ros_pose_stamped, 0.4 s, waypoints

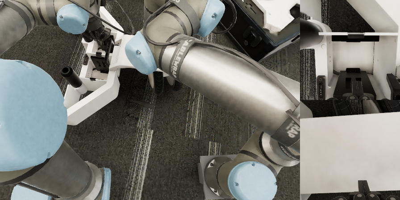R 450 -51 383, 0 0 -100, -18 -98 0, 0. L 573 180 292, 0 0 -100, -16 -99 0, 0. Camera 81 -8 945, 31 -3 -95, -4 -100 2
right_pose: {position: {x: 0.4502, y: -0.0514, z: 0.3831}, orientation: {x: 0.996, y: -0.089, z: -0.001, w: 0.002}}
right_gripper: {position: 0.0003}
left_pose: {position: {x: 0.5726, y: 0.1796, z: 0.2920}, orientation: {x: -0.997, y: 0.080, z: -0.001, w: 0.001}}
left_gripper: {position: 0.0003}

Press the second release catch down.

right_pose: {position: {x: 0.4500, y: -0.0514, z: 0.3830}, orientation: {x: 0.996, y: -0.088, z: 0.000, w: 0.002}}
right_gripper: {position: 0.0000}
left_pose: {position: {x: 0.5560, y: 0.1821, z: 0.2931}, orientation: {x: -0.997, y: 0.079, z: -0.002, w: 0.001}}
left_gripper: {position: 0.0000}
